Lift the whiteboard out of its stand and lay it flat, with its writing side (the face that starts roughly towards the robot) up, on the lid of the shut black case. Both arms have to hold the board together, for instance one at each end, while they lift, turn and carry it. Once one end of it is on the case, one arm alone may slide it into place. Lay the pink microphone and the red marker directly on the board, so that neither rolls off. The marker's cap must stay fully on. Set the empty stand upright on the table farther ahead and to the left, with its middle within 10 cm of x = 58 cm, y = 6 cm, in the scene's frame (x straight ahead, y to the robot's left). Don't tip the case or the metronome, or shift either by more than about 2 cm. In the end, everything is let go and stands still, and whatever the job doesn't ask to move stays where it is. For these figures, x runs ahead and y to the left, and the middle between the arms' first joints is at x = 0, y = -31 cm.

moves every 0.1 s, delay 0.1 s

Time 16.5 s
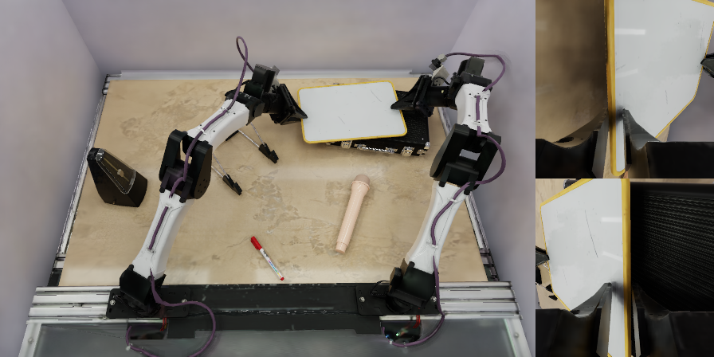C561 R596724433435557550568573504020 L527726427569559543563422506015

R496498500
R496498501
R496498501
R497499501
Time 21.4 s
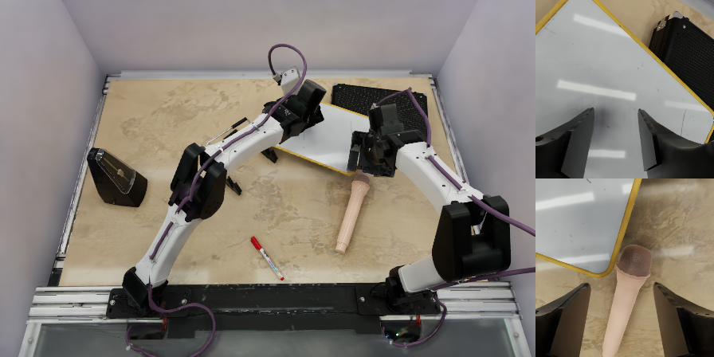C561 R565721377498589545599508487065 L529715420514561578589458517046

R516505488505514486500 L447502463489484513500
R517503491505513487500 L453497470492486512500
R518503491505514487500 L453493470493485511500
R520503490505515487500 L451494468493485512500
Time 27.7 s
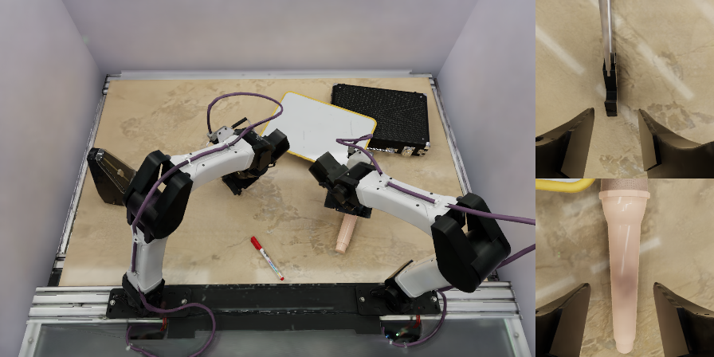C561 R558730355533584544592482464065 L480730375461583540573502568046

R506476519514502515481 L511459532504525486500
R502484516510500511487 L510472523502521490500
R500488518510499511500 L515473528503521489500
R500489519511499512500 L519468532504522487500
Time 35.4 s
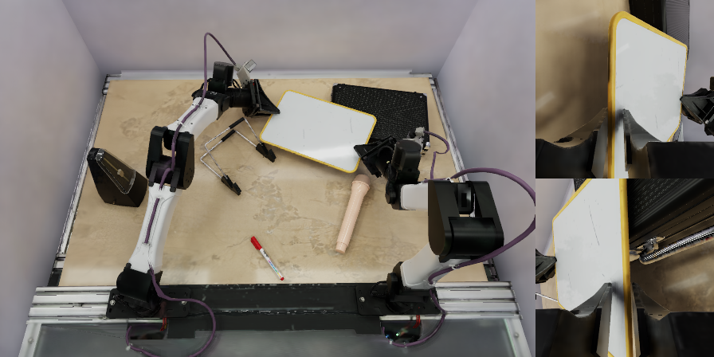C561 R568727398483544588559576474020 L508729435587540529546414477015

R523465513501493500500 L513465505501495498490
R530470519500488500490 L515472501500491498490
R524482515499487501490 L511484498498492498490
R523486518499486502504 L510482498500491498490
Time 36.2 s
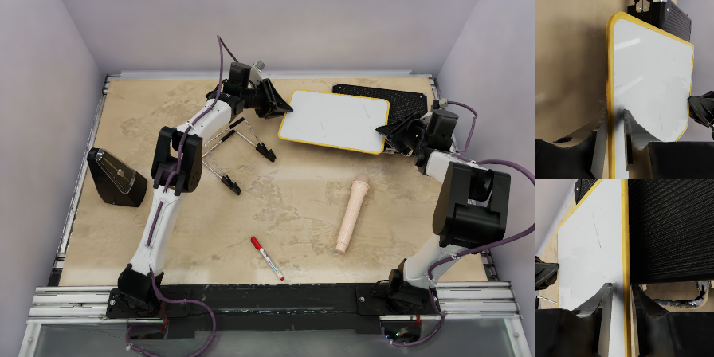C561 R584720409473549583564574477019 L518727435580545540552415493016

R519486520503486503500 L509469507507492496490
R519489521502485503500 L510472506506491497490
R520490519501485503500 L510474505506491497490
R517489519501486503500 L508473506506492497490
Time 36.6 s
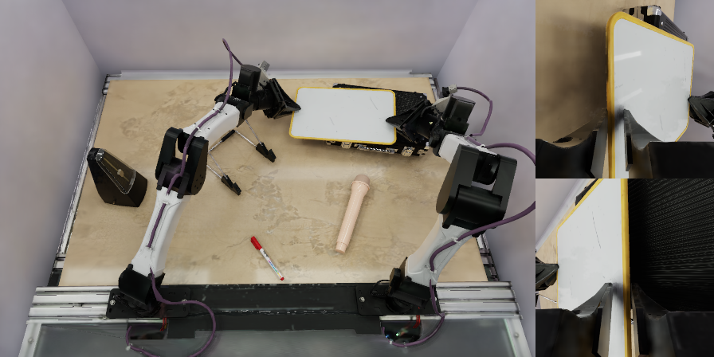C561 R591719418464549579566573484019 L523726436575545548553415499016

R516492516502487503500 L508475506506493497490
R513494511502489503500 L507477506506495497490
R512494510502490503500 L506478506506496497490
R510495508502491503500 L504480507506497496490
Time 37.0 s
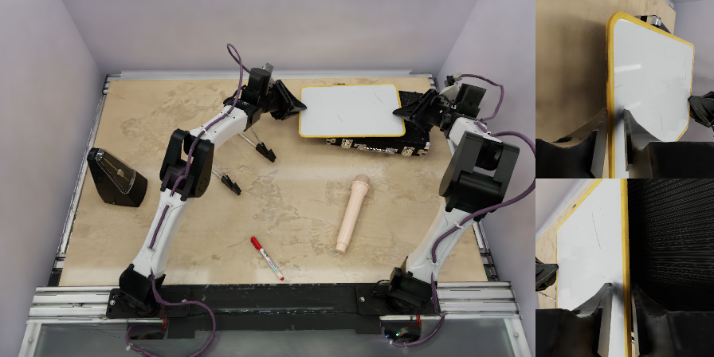C561 R597720425457550575567574490019 L527726436569546555553416504016

R508495505501492503500 L503480507506498496490
R505493501502494503500 L501480507506500496490
R504495498502495503500 L500482508507501496490
R503498496502496503500 L500485508507503496490
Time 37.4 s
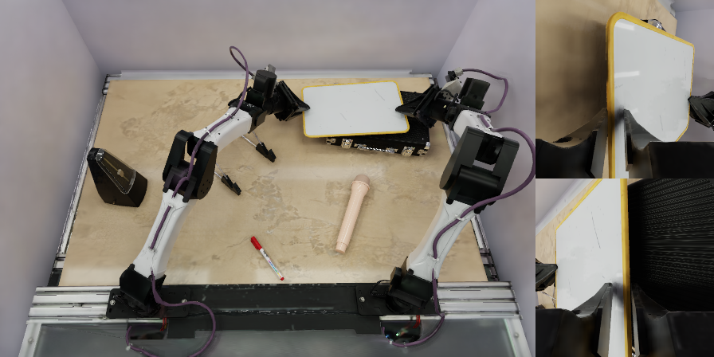C561 R599721429453550573567574493019 L529727436566547558554416507016

R503500497502496503500 L500487509507503495490
R503502498502497503500 L500489510507503495490
R504503498501497503500 L501492511506503495490
R503502497501497503500 L501492510506503495490
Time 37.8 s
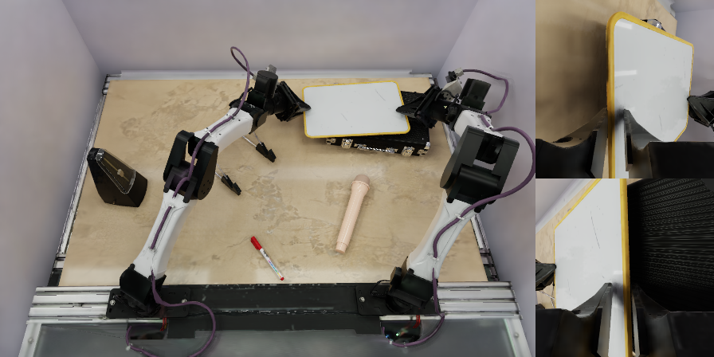C561 R600722429452550573567574494019 L530727436566547559554416506016

R502500496501497503500 L500491509506503495490
R501498495501498503500 L499490508505503496490
R500497495501498503500 L498490508505503496490
R500497495501498503500 L498490508505503496490
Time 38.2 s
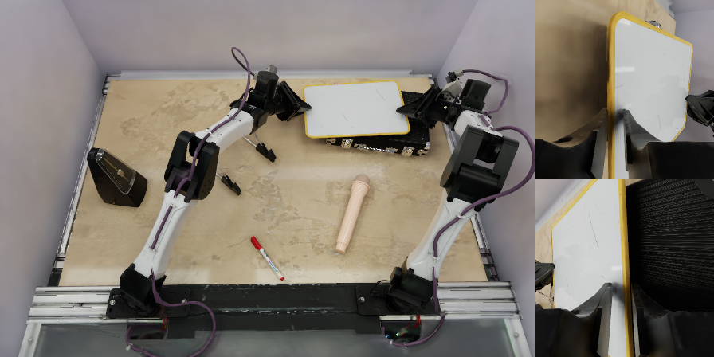C561 R601723430452549573567574494019 L530727437566546559554416506016

R500497494501498503500 L498490508505503496490
R500498495501498503500 L498490507505503496490
R499498495501498503500 L497490506504502497490
R497498495500498503500 L496490505503502497490
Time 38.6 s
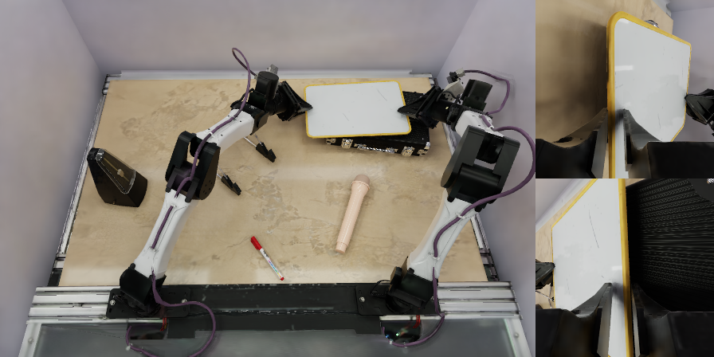C561 R602723429452549573567574494019 L531727437568544559552415503015

R496499496500498503500 L496492504502501498490
R495499497 L496494504
R496500498 L497495503
R498499499 L498497502501499500504
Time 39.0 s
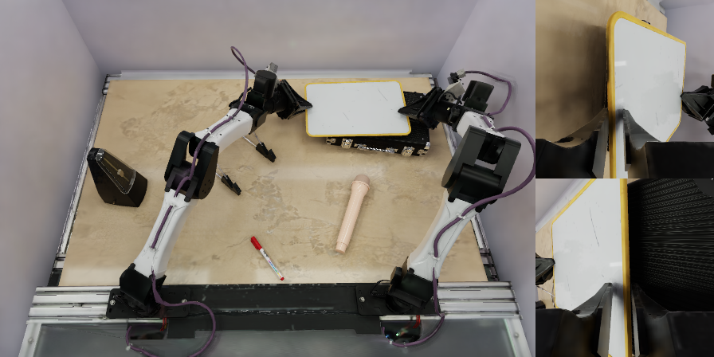C561 R601722428450548572566575496019 L531726438570541558550414501014

L499497502
L499498502
L499498502501499500490
L499498502
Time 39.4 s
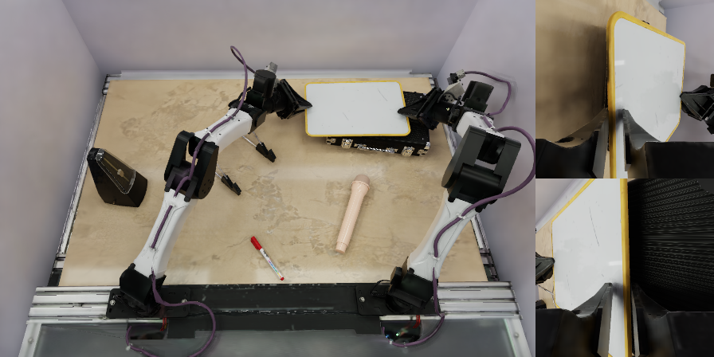C561 R601723428450548572566575496019 L531725438570541558550414500014

L499498502500499500504
L500498501
L500498501
L500498501
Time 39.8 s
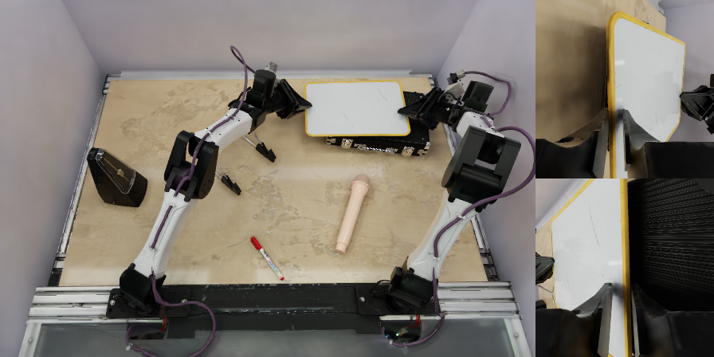C561 R601723428450548572566575496019 L531725438570541558550414500014

hold
hold
hold
hold
hold
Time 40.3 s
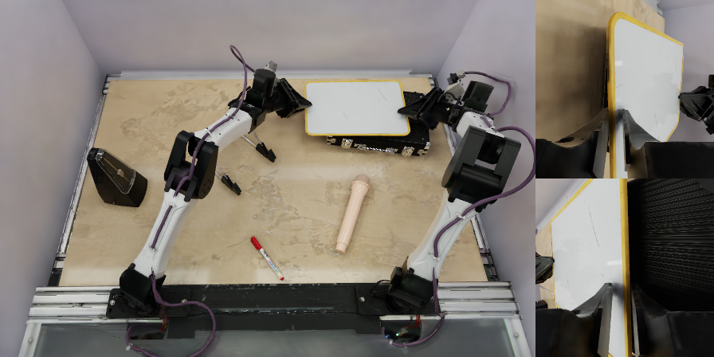C561 R601723428450548572565576495019 L531725438570541559550414500014

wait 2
R499503500501499499500 L499506498501499500500
R500507500502499498500 L497510498
R501508500503499498500 L496512498502499499500
R502509500503499498500 L495513498
R505504500503499496520 L495510497
R508497500502499495520 L495507498
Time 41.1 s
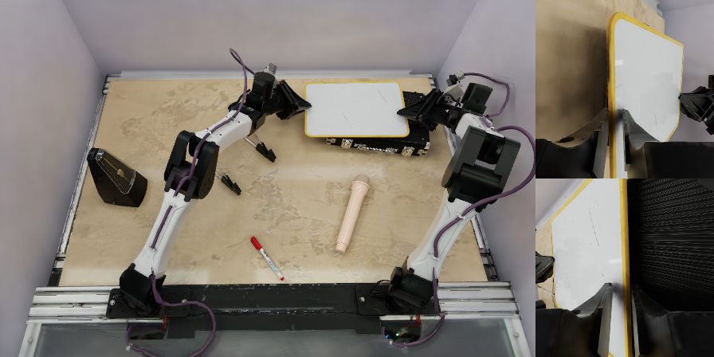C561 R601724428450547572566575497020 L531726438570539559549413498014

R513496501501500490516 L495506497
R520499501499502485500 L495508496
R525499501499504481500 L494508496
R528499501499505479500 L494508495498499503500
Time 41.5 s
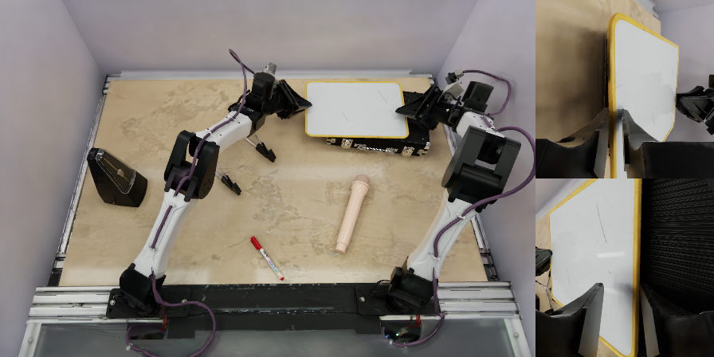C561 R601723428448548571569572502037 L531726439571537560548412496013

R529499501499506477500 L494506495498499505500
R529498501498506476500 L495502496498499506500
R526492501498506478500 L495499496498500506500
R522487501498506480500 L496498496499500507500
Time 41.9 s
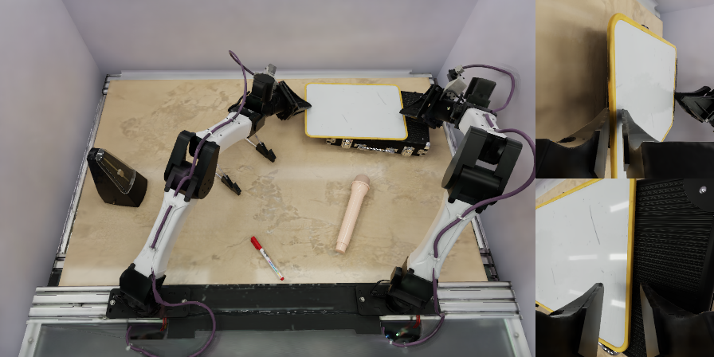C561 R605723428456554572579561502037 L531727439570537561549413497013

R518483500498505483500 L496498496499500507500
R516481501499505486500 L496498496499500507500
R514478502500505489500 L495498497499500507500
R513477502501505490500 L495498497499500507500
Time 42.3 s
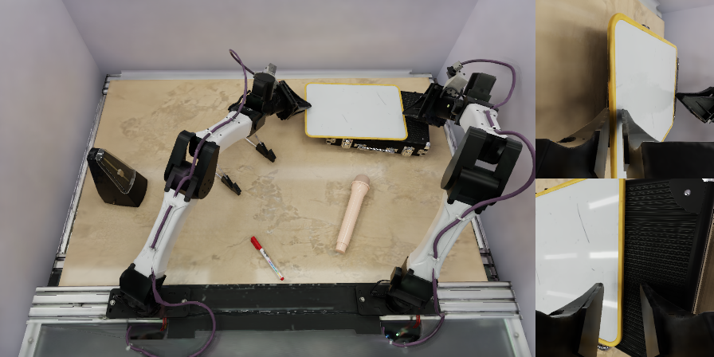C561 R607722427463561570585552500037 L531726438570538560550413498013

R512476502502505492500 L495498497499500506500
R511474503502504492500 L496498497500500506500
R511474504502504492500 L496498497500500505500
R511477504502504493500 L497498498500500504500
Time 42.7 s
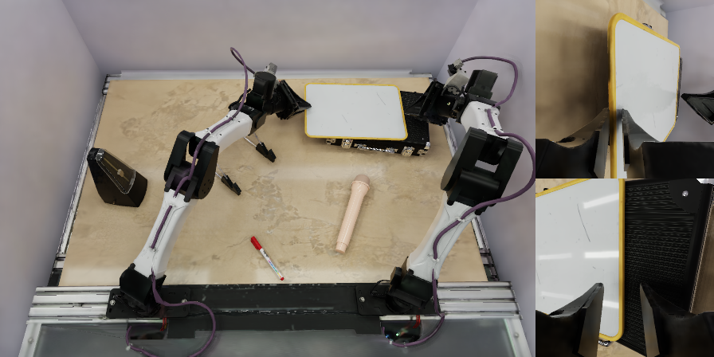C561 R608720427465562570587550500037 L530726438569541560552415498013

R511480503502504493500 L498499499
R510483503502504494500
R511484503502504494500
R511483504502504494500
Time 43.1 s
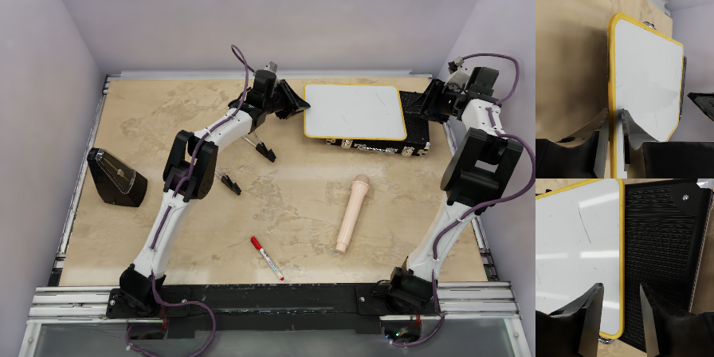C561 R608719427465563570587549500037 L530726437567543560555416498013

R511483504503504494500
R510484504503504495500
R507488502502503496500
R505494502501502498500
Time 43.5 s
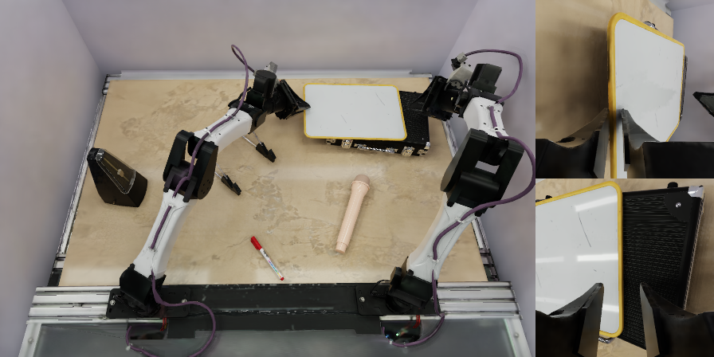C561 R609715428469563572589546499037 L530726437567543560555417498013

R503501501
R501505500
R500506499
R500506499
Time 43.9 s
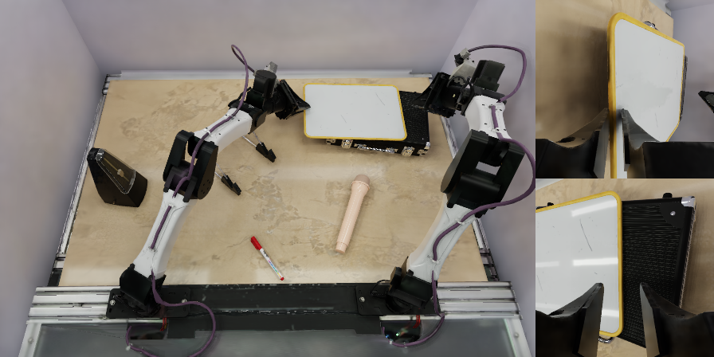C561 R610713428471562573590544498037 L530726437567543560555417498013

R499506499
R499506499
R499506499
R500505499
R499505499
R499505499
R499505499
R500505499
R499505499
R499505499
R499505499
R499505499
R496503495499500500500 L508499500502497499514
R492501491498501499500 L514499500504494499500
R488497484497502496527 L521499501507490499500
R484489480498503494527 L527502498507489498488
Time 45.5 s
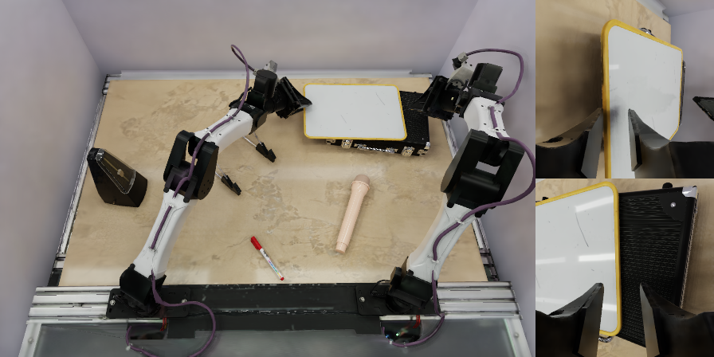C561 R610717426471564571589545496041 L531724439565541564555417497026

R480479476499504490519 L529505496506488498487
R478471474501504488500 L528509497505487497490
R479471473501505487500 L521515500504486498500
R481478472501506487500 L516519504503486498500
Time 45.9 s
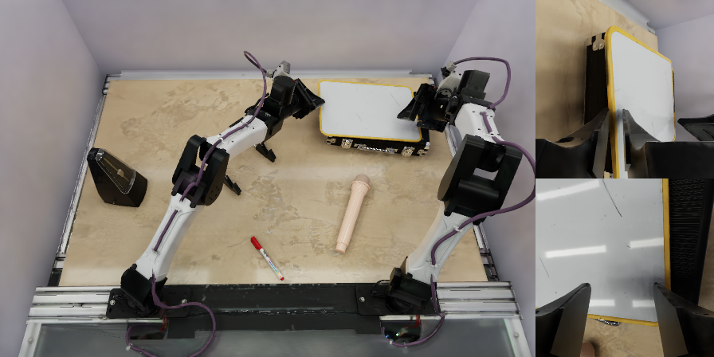C561 R603718418475570567591540493064 L541720437560533573555417492014

R483486472499507488500 L505521506500489501516
R484491472499507488500 L498517507499492503516
R485492474499507488500 L490513506499495508512
R485492473500507487500 L485512506499496514500
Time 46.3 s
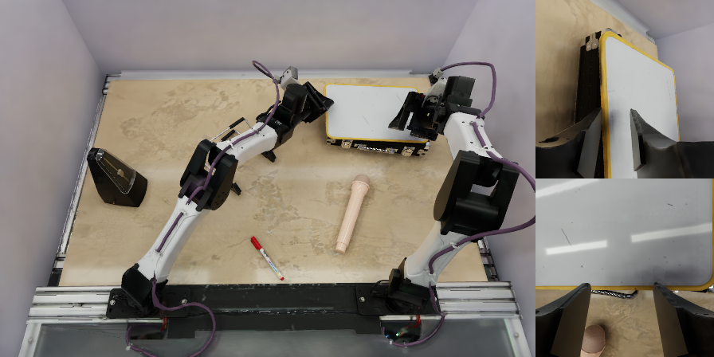C561 R595717408482575564594532489064 L545721437554530578556418493030

R485492474500508487500 L481515504498497519500
R485492474500508487500 L479515502497497522500
R485493474501508488500 L478508500496497523500
R486495473500508488500 L478502498495497524500
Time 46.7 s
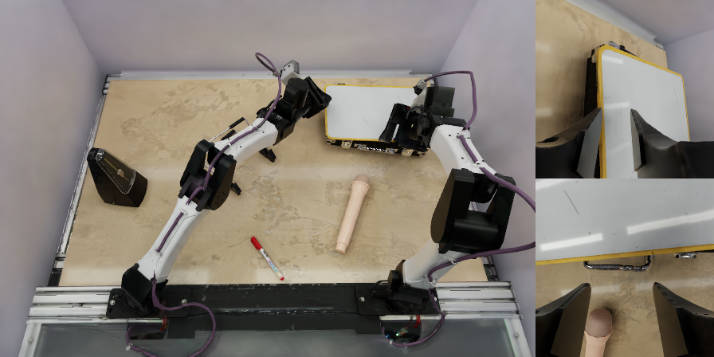C561 R587718399491579561596523485064 L543719439549534581566425491030

R487497472500508489500 L471499487491494522516
R488497474500508489500 L465502475487491520516
R494496480500508491500 L467515472485491517512
R496497481500508491500 L463514466484490515500
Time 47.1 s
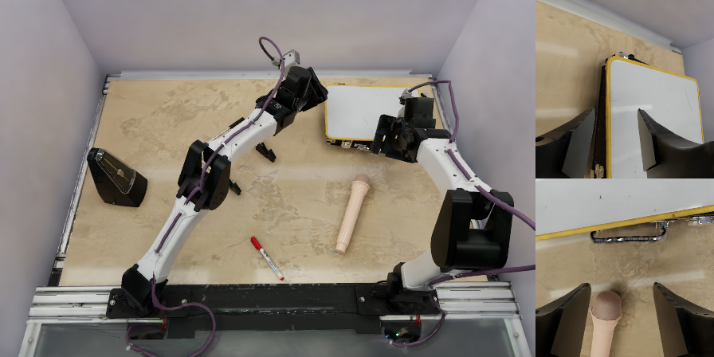C561 R580719390498581559597515482064 L537713438539542582577436496046

R497498481500508492500 L463512463484489514500
R495500478499507492500 L460517459483487514500
R493499477499506492500 L458516458483486513500
R493499478499507491500 L456517456483485512500
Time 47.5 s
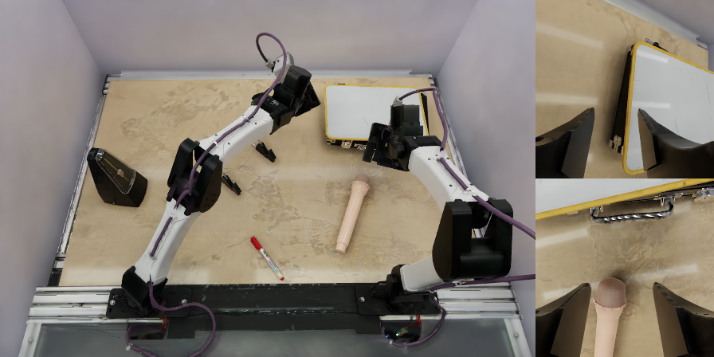C561 R576721385504582557597510479064 L529711430527553580583445508046

R494500478499507491500 L454519456483484513500
R494501477499507491500 L452521455483484513500
R496501476499508491500 L451522454484484513500
R496501476499508491500 L449525451483484514500
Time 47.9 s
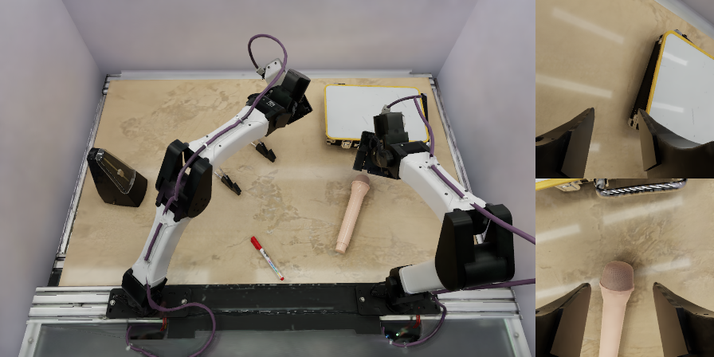C561 R571723379509584554597504477064 L520710420514562577585453522046

R501499483500507493500 L459523462486487511500
R501499483500507492500 L459522462487487511500
R501500482500507492500 L457524460486486512500
R497502478500507491500 L451527453484485514500
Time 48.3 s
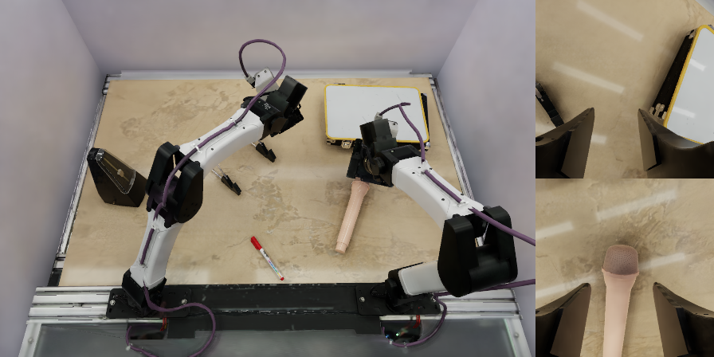C561 R568724374514585552597500475064 L512711411503569572585460534046

R500500482501506492500 L459522461487488512500
R502500483501507492500 L457522459487487512500
R502500483501507492500 L454523457487487513500
R498502480500507491500 L449526452486485514500
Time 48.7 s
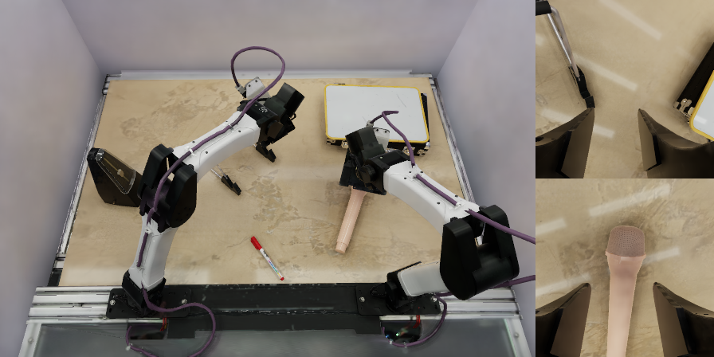C561 R564726369518585549596495473064 L505714403494575566584468544046

R501501483500506492500 L456523459488488513500
R503502483500507491500 L456523459488487513500
R504505483499507490500 L454525458488486514500
R501508479499507489500 L448529452486485515500
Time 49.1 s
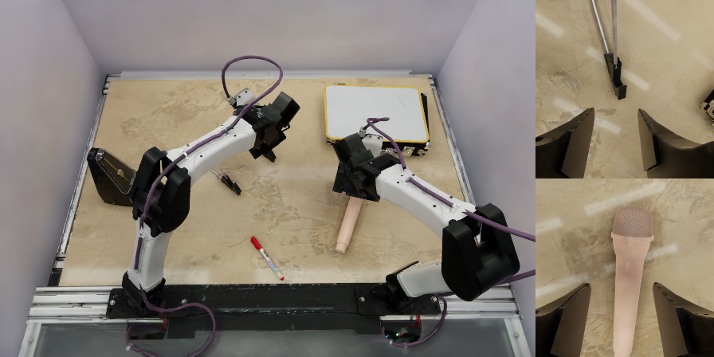C561 R560727364521585548595493471064 L497716395484579560581476553046

R504507483499505490500 L455525458487488514500
R507506485499506491500 L456525460488488514500
R509504488500506491500 L458524463489488514500
R508504489500505491500 L456527461489488514500
